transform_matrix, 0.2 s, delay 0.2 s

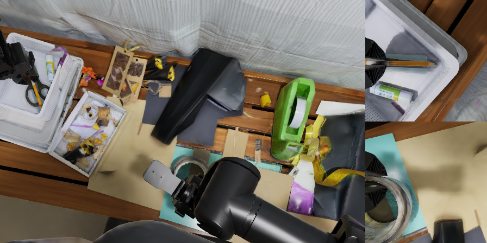R 177 31 51, 6 20 -98, 97 -26 0, 17. L 331 494 92, 0 0 -100, 64 -77 0, 7. Camera 159 27 1021, 19 6 -98, 30 -95 0
right matrix: 0.251 0.966 0.058 0.177 0.945 -0.258 0.202 0.031 0.210 0.004 -0.978 0.051; gripper: 0.017
left matrix: 0.767 0.642 0.002 0.331 0.642 -0.767 -0.004 0.494 -0.001 0.005 -1.000 0.092; gripper: 0.007

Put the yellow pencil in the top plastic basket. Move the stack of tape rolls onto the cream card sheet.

right matrix: 0.251 0.966 0.061 0.178 0.945 -0.258 0.202 0.031 0.211 0.007 -0.977 0.051; gripper: 0.032
left matrix: 0.767 0.642 0.002 0.331 0.642 -0.767 -0.004 0.495 -0.001 0.004 -1.000 0.094; gripper: 0.021
